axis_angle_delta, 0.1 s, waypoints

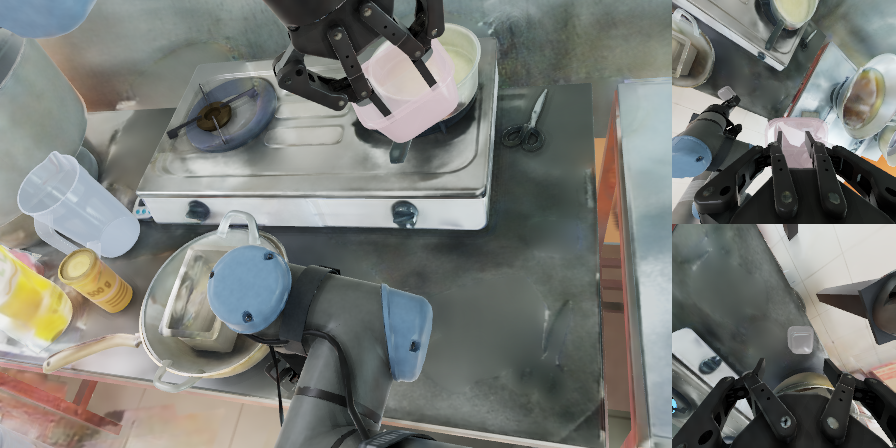R 251 235 158, 19 8 -98, -83 54 -11, 87. L 336 75 541, 10 -29 -95, 47 -83 30, 36. Camera 11 -23 843, 51 34 -79, 20 -94 -27

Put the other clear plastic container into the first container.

right position: 0.0 3.9 -5.8; rotation: -0.42 0.89 0.18 11.9; gripper: 8.8
left position: 0.0 -0.1 -0.1; gripper: 3.7
